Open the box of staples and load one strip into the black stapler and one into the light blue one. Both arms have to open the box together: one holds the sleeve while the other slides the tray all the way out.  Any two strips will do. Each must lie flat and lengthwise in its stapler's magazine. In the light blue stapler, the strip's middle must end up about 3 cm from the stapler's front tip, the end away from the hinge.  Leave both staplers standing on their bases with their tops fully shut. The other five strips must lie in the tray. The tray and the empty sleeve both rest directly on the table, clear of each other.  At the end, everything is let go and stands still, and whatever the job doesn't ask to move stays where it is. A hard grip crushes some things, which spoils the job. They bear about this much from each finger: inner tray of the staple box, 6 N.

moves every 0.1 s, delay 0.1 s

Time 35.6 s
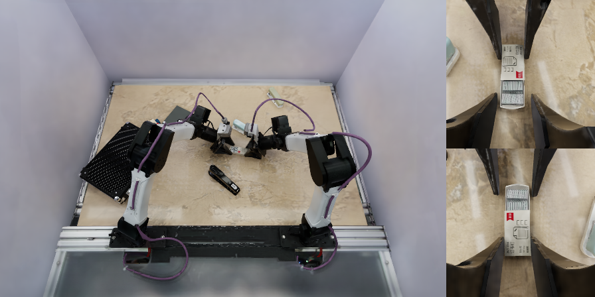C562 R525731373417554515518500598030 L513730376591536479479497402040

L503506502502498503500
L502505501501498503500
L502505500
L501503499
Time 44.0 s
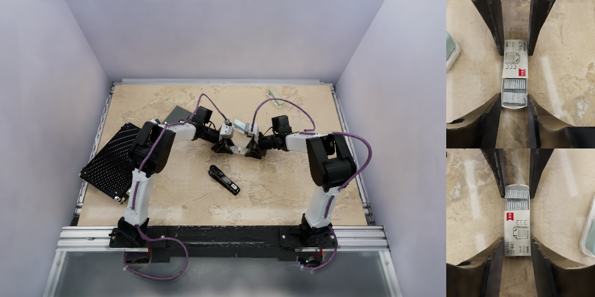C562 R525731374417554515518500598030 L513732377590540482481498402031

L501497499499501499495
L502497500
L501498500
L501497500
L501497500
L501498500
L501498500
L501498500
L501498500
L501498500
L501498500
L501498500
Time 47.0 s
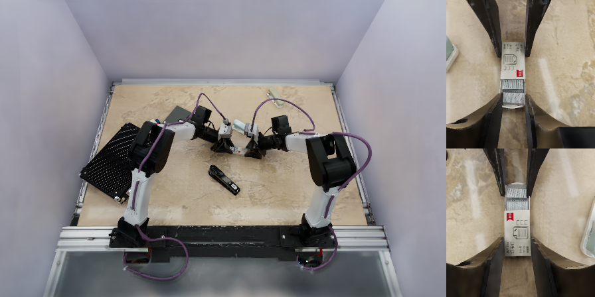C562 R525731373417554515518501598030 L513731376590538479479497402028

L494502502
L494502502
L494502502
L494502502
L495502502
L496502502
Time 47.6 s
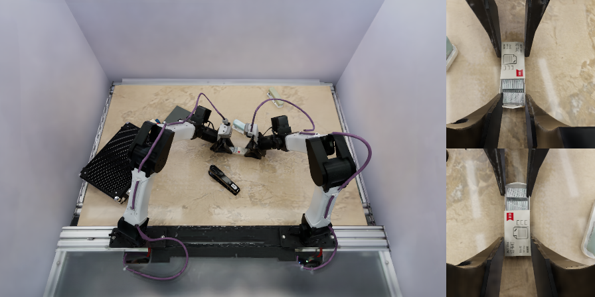C562 R525731373417554515518501598030 L512731376590538479479497402028

L497502502
L498502502
L498502502
L498502502
L499502502
L499502502
L499502502
L499501502
hold
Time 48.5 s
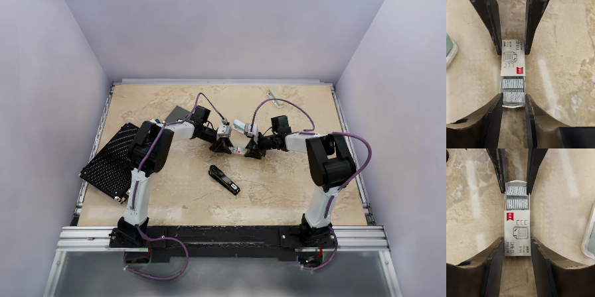C562 R525731373417554514518501598030 L512731376590538479479496402028

hold
L497501502
L495502502
L492502502
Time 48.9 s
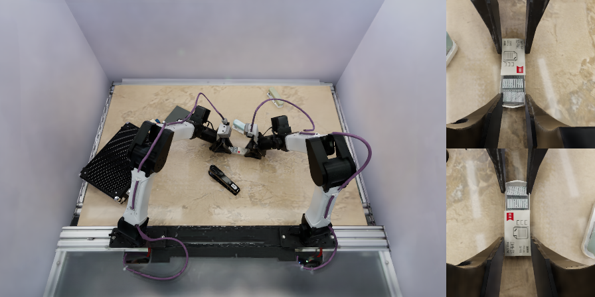C562 R525731373417554514518501598030 L511732376590539479479496402028

L488502503
L486501503
L485500502
L485500501
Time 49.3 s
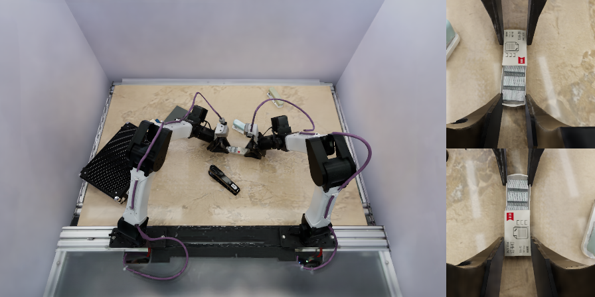C562 R525731373417554515518501598030 L508732378590539481481496402028

L487499500
L488499499
L490499496
L496499493499503498500
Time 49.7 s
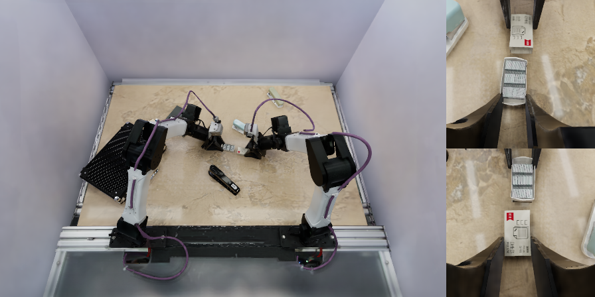C562 R525731373417554515518501598030 L502733381590540483483498402028

L501498490498503498500
L504498489498503498500
L505498489498503498500
L505498489498503498500
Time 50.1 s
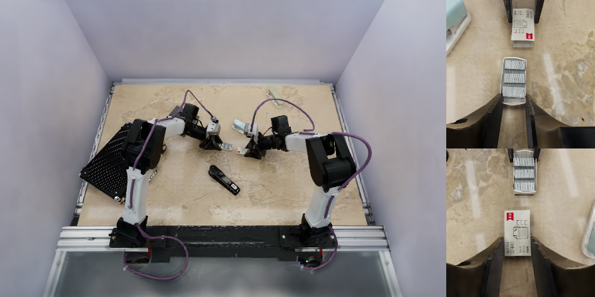C562 R525731373417554515518501598030 L500733381590541484483499402028

L505498489497503498500
L505498489497503498500
L505498490497503498500
L504498492498502498500
L503498494498502498500
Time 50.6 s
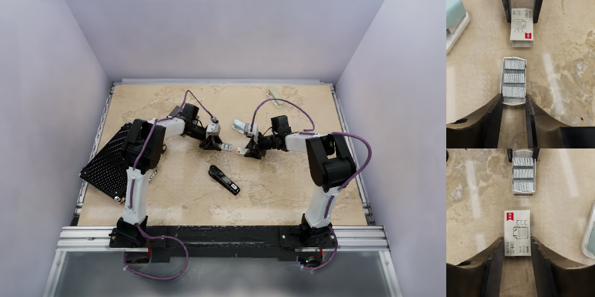C562 R525731373417554515518501598030 L500733381590541483482499402028

L503498494498501498500
L503499495
L503499497
L503499499
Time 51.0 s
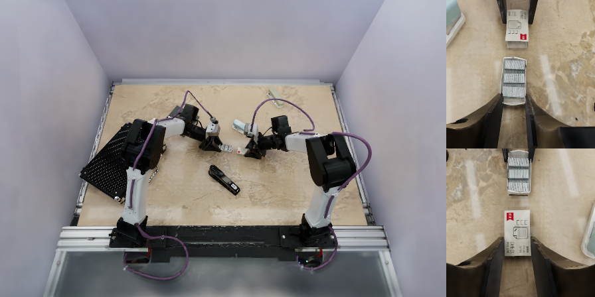C562 R525731373417554515518501598030 L500733379590540482481497402028

L503499500
L502499501
L501499502
L500499502
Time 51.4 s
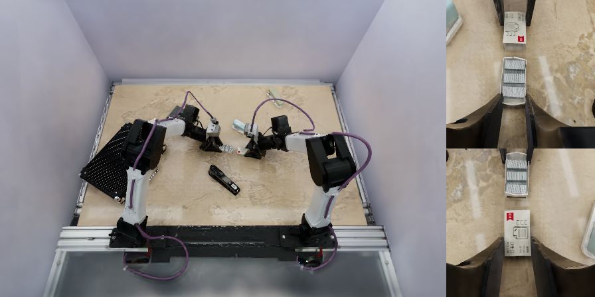C562 R525731373417554515518501598030 L501733379590539481481496402028

L500499502
hold
hold
hold
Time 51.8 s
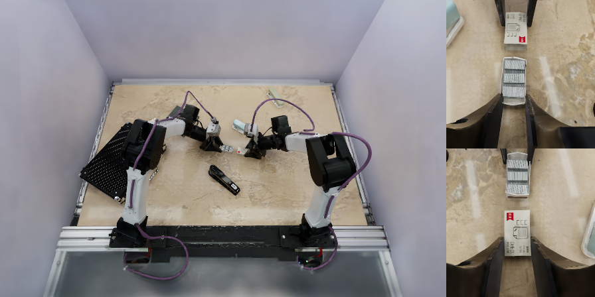C562 R525731373417554515518501598030 L501732379590539481481497402028

hold
R500500500500500500524 L500500501500500500526
R500500500500500500524 L500500501500500500526
R500500501501500500518 L500500500500500500520
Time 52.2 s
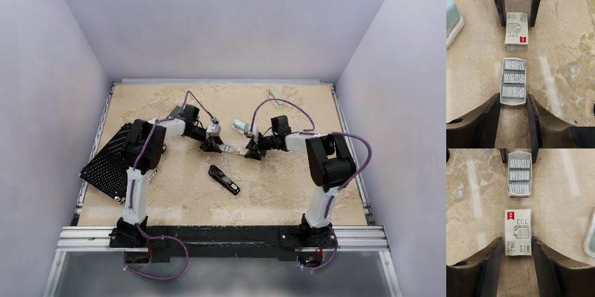C562 R525731372418555514518502598044 L501732379590539481481497402043

R499498504
R499498504
R499498504
R499498504
R499489504 L494494502500500500507
R499480504 L489489503500500500507
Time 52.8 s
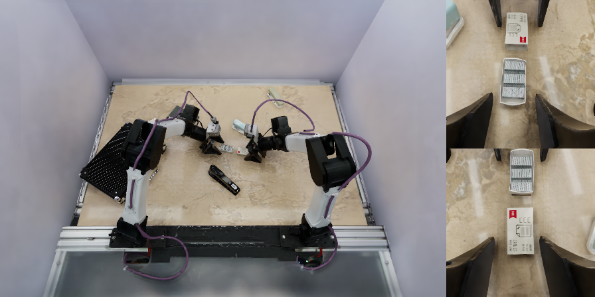C562 R525732372418555513518503598053 L501732379590539481481497402055

R499462503 L478484497500500500505
R499444503 L469479491
R491431495503505503500 L459481477
R483429484503510504500 L452489460
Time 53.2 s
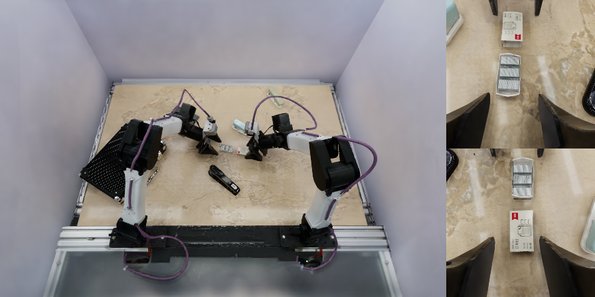C562 R525724372418555515518501598053 L496729378590539481481497402060

R471452460502519506500 L456499451500500500500
R459476443500525508500 L461504454
R454493440500531510500 L472504466
R453491452503536512500 L479503476
